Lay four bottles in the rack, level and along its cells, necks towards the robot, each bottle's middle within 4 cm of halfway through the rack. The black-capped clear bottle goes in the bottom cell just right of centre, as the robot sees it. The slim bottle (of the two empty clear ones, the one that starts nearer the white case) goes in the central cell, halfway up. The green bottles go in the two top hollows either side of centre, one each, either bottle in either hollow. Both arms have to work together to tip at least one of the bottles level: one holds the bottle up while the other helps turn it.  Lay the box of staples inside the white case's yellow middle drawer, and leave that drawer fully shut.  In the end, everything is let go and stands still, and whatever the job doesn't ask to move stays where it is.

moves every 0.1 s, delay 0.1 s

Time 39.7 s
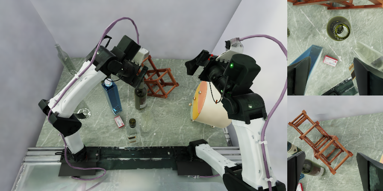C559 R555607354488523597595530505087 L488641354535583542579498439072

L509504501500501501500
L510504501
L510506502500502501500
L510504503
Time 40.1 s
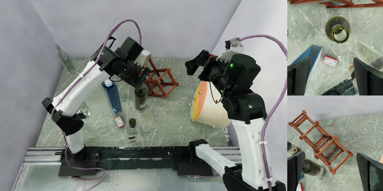C559 R555607354488523597595530505087 L490643354534585540578498438072

L508501502
L507498502
L506497501
L505498500
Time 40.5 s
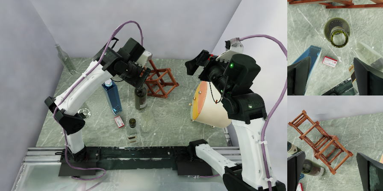C559 R555607354488523597595530505087 L491645355534585540578498438072

L505498500
L505498500
L505498500
L503499500
L501499501
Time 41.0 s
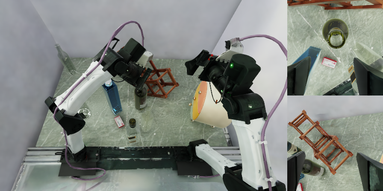C559 R555607354488523597595530505087 L492644354535585540578498437072

L500498501
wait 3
L505507505
L511515509
L516524513
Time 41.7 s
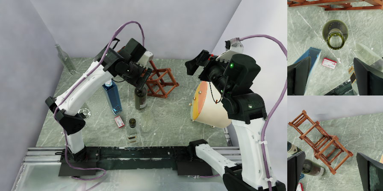C559 R555607354488523597595530505087 L493644355535584541578498437072

L518533515
L513527511
L511524511
L509519510
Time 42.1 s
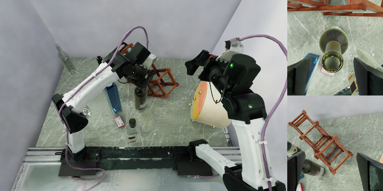C559 R555607354488523597595530505087 L497652359534585540578498437072

L508519510
L506517508
L503513505
L500509503
